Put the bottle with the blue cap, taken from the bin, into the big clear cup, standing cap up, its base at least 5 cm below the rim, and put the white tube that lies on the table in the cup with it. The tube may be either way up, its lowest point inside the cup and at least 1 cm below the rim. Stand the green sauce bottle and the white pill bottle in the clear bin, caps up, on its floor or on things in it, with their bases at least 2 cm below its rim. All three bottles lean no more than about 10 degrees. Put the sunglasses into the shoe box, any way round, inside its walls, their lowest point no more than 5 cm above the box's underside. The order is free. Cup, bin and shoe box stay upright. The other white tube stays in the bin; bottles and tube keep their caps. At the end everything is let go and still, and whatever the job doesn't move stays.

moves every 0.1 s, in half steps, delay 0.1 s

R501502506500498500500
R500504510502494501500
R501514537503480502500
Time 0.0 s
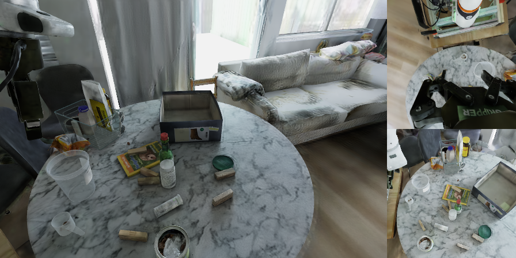C535 R423562325489597478430508571084e343483260

R502524565505464507500
R503532589508454509500
R503536602507448511500
R507534607508446512494
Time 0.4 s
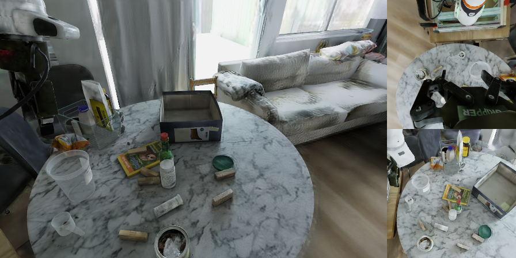C535 R422566334491597479418505557084e347482263

R509532607508446512494
R511530608508446512494
R511530608508446512500
R510530610510446513500
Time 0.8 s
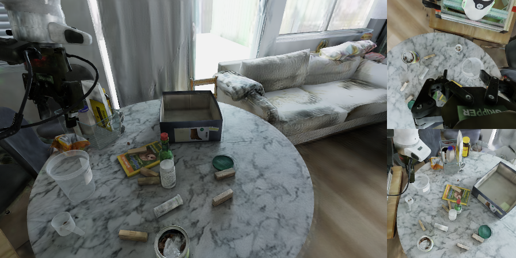C535 R422572348492598480406499533077e354480270

R510530610510446513500
R510530610510446513500
R510530610510446510500
R510530610510446510495
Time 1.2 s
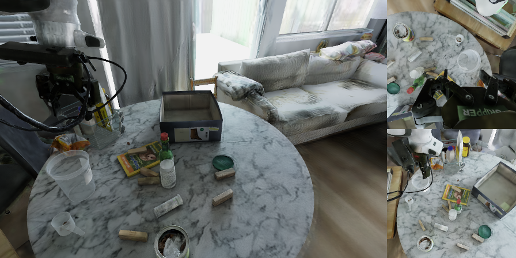C535 R423577362492598481400493507077e361479279

R509530611510446510495
R509530611510446513495
R510532613510446513500
R512532614510446513500
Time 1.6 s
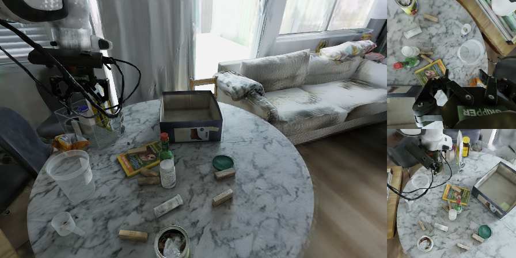C535 R423582376492598483403489480071e366480290

R510532616510446510500
R509532617510446510500
R508532616511446512500
R508532616511446512500
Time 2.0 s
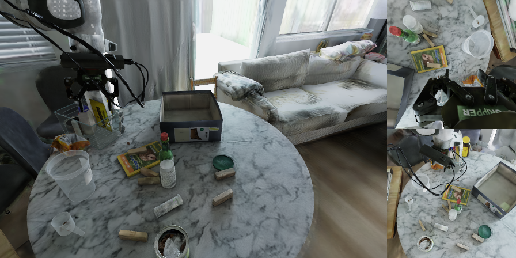C535 R423587390492598485412486455071e371483301

R509532614511446512500
R510532616511446512500
R509532617511446512500
R508532619511444512500
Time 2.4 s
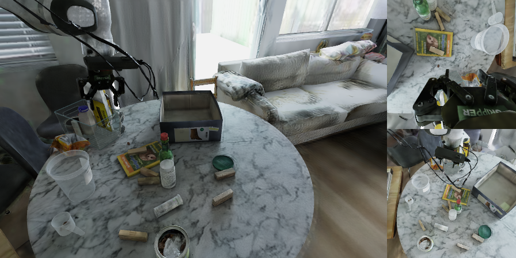C535 R424592403491599486428484433071e376487312

R508534619511444512500
R508534619511446512500
R508532619510446513500
R507530613510448513500
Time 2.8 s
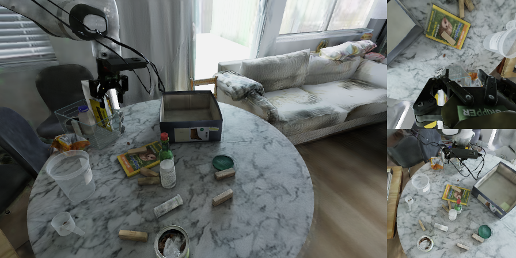C535 R424597418491599488449485415071e380494322

R508526603510452513500
R507520585508460512500
R507518569506468512500
R508518555504474511500
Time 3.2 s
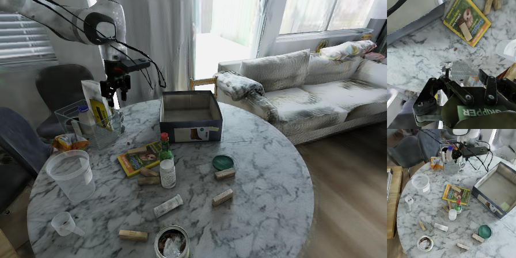C535 R424602430490599489469486406071e384501331

R505516545505478509500
R505514539504482508500
R502510532504484508500
R502506530504486508500
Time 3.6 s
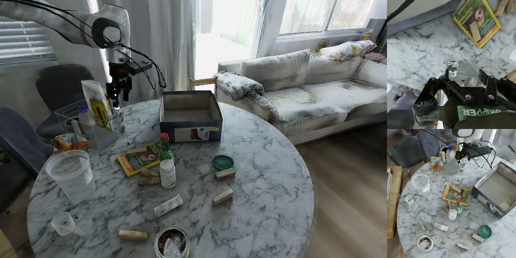C535 R425605434488599489477487404071e386506335

R503506525503486505500
R503506525503488505500
R503506522503488505500
R504502518503490505500
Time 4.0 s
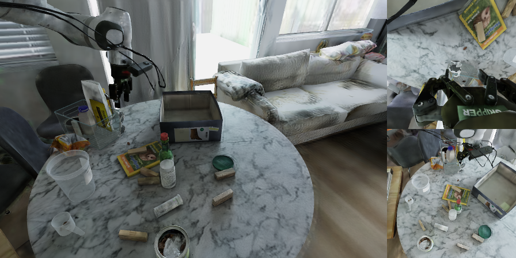C535 R425607437488599489482487402071e387509337

R504498514502494504500
R504494511502496504500
R504492508
R502492507
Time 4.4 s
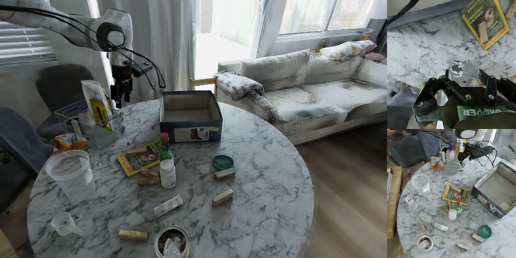C535 R425608438488599490484488402071e388510338

R501492506
R501494506
R502496504
R500500503
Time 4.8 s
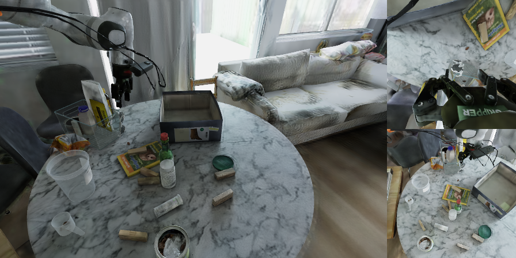C535 R425607438487599490485488402071e388510338

hold
hold
hold
hold
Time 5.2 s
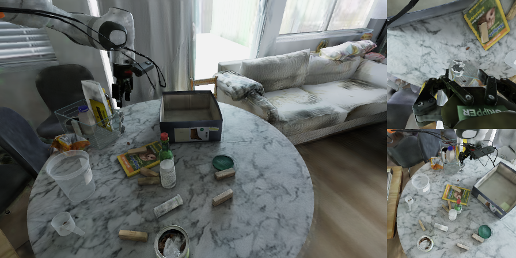C535 R425607439486599490486488402071e389511338

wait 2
R490514500
R481530498
R474558497500498500500
R470582496
R471594498
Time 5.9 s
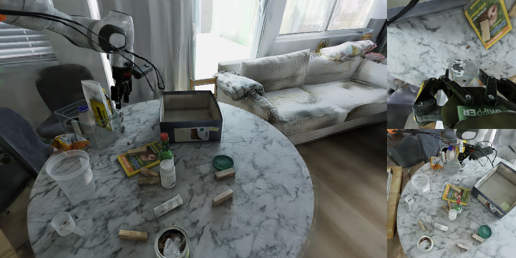C535 R423612439485598489487487402071e389512339

R480588497
R488574496
R495546496
R498522499
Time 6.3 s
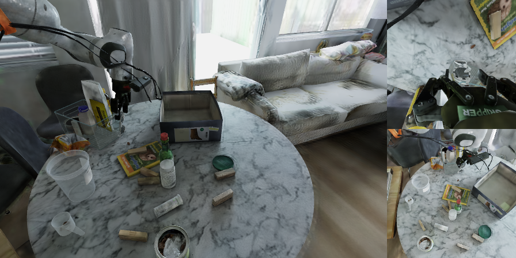C535 R420624438484598489487486402071e389515341

R500508500
hold
R501500498502500494460
R501500498501500496460
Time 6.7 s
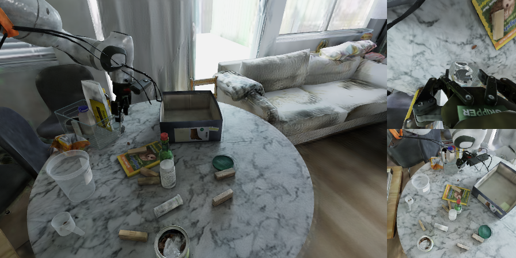C535 R420625439484598489487487402068e389515342

R498502496501500496460
R499500494501500496460
R501500493500500497460
R501500493500500497460
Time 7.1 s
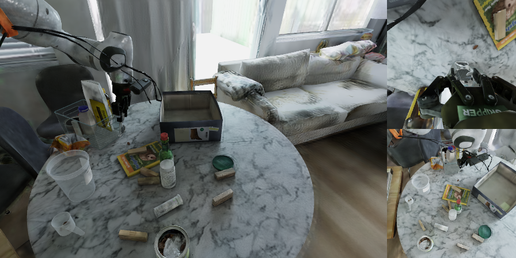C535 R420625439485598490487488402047e389515341

R501500493497500498460
R501500493497500498460
R501500493
R501500493
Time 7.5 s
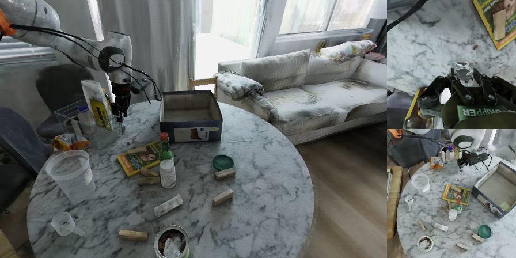C535 R420625439486599490487488402047e389514341

R501500496
hold
R501476498
R501452498
R502408497
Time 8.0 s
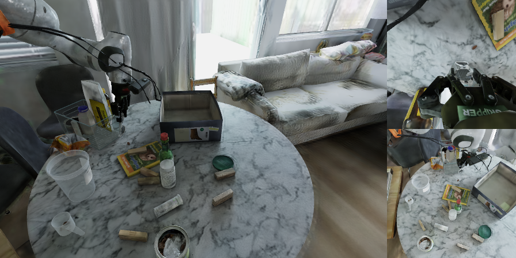C535 R420625438486598489487487402047e388513340

R506366499
R521338496
R535326492
R554362484506512502490
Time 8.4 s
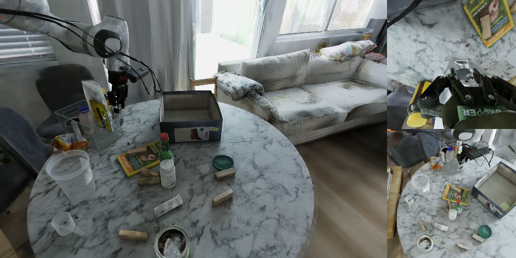C535 R421606436487599489487487402046e387508337

R571402478509522505490
R580438477512528507490
R584466490515538510490
R583478505518546512490
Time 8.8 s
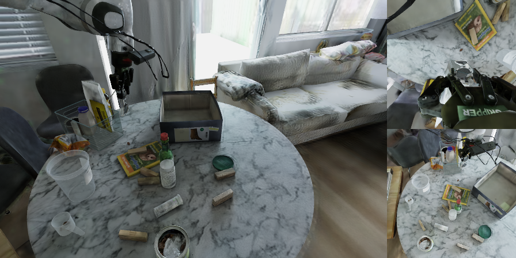C535 R433593432487599494476491404046e388503331

R585488524523552510490
R586492540525554510490
R587496551525556510490
R588502560525556510490
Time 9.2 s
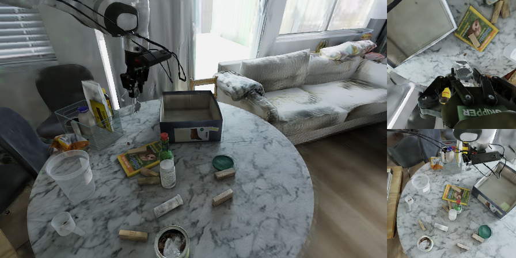C535 R446592432484599506452498413046e392504329

R592508568525556510490
R597510574527556508490
R599510578527556508490
R600508580527556508490
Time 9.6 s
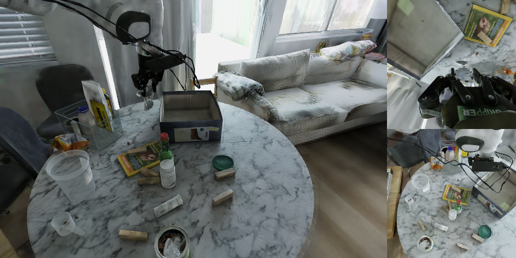C535 R458593438486597520429504429046e396507330

R602506578527556508490
R603506579527556508490
R604506578527556508490
R606508576527556508490
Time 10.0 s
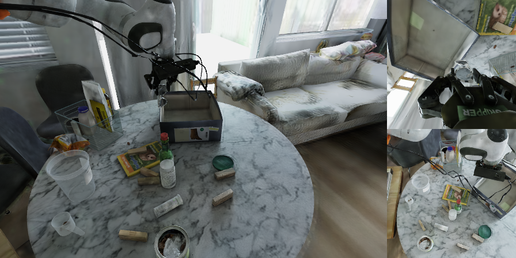C535 R471594445491594533412508452046e401512332

R604518575527554508490
R601528572528554507490
R577524561522540505490
R563534553519536505490
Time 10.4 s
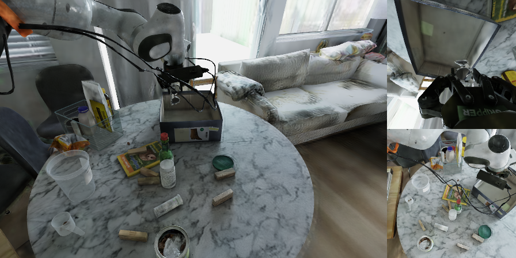C535 R483598451500591542403510477046e404519335

R551536545519534505490
R546538542519532505490
R538532535518526504490
R529530531515522504490
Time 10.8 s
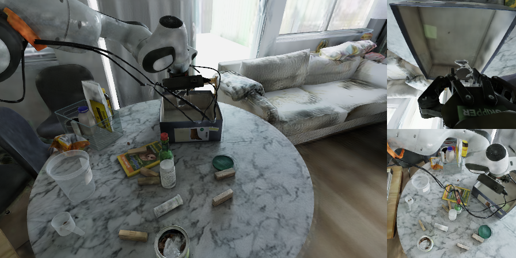C535 R488603454505588547401509492046e406524337

R523524526513520503490
R517522524512518502490
R515520520512516502490
R512522517510514503490
